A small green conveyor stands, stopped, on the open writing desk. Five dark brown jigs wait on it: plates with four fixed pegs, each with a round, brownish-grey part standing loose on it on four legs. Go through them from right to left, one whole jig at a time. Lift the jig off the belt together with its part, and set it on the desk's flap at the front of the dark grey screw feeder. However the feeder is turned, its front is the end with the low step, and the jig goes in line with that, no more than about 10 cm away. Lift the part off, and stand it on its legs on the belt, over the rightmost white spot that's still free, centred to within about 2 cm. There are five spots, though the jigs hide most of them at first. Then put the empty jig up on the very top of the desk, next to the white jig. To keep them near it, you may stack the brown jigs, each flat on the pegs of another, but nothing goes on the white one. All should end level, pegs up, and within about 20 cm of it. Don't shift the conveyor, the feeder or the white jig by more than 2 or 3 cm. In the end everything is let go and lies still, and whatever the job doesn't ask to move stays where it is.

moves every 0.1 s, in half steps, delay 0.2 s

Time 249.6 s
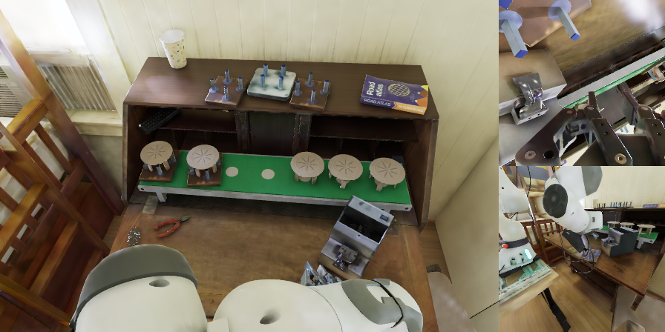C551 R530706329478549584411455502035e474580257

R499526430497452459500
R501532432495450461500
R503534436493452461500
R503528454495462471500
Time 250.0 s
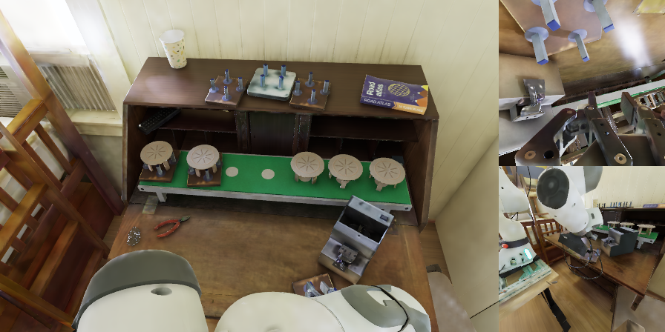C551 R530709319471557577405472485035e474579255

R504528463496466473500
R502528466497468475500
R500530467496468476500
R500526472498472480500
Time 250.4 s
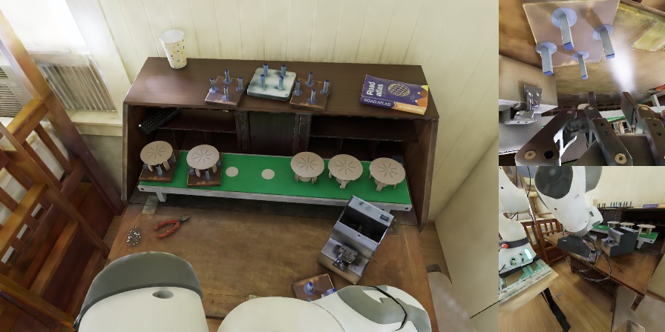C551 R530713312468565569406485471035e474579255

R497526478498474483500
R495526483498474483500
R493528487498474483500
R490532490498472483500
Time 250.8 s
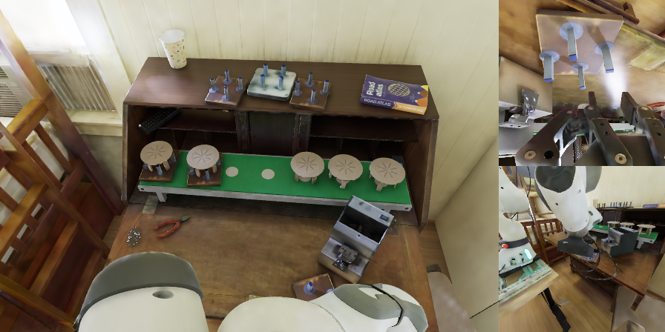C551 R531715308468570564408492463035e474579255

R489534491497472485500
R487532494497476488500
R488526496499480492500
R487522497501484496500
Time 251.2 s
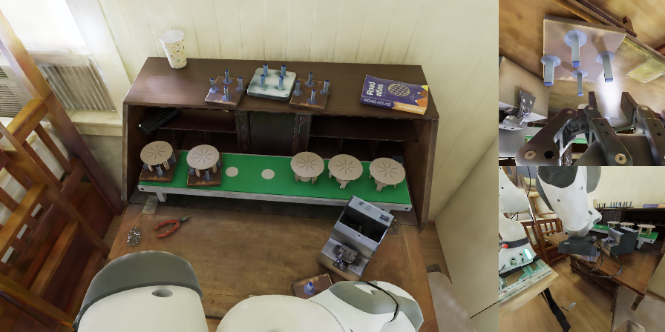C551 R531717306469573560410498456035e474579255

R490520497501486498500
R490520497501488498500
R490520497501488498500
R493518499501490498500
